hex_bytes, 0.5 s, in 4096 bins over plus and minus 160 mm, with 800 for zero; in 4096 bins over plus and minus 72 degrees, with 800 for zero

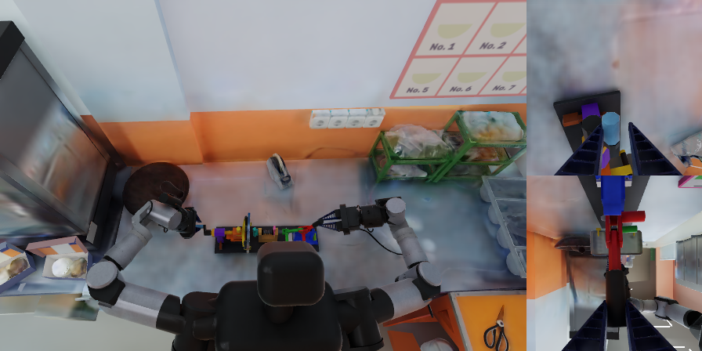R 240 1119 472, -92 38 1, -1 2 -100, 20. L -264 1193 489, 22 94 24, 0 -25 97, 27. Camera 1320, 1 85 53, 100 -1 0

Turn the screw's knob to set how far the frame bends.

8107FF7F07FF7DA808A937FC7FE800800800800BD4
